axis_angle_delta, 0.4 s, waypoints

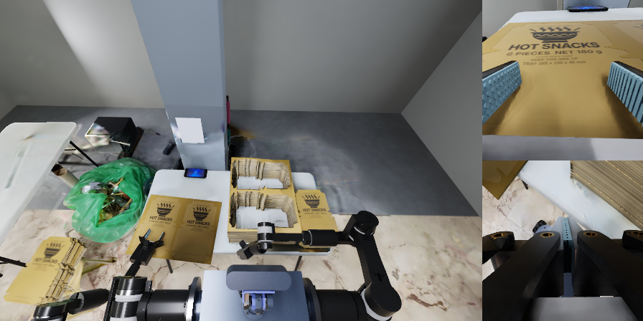R 265 32 115, 19 28 -94, 60 -79 -12, 0. L 410 546 16, 93 -17 -32, -18 -98 0, 84. Camera -46 56 1305, 63 -2 -78, 0 -100 3

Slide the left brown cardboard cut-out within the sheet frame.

right position: 0.0 1.0 -0.3; rotation: 0.53 -0.54 0.65 1.2
left position: -2.2 -1.5 -0.3; rotation: 0.12 0.09 0.99 2.9
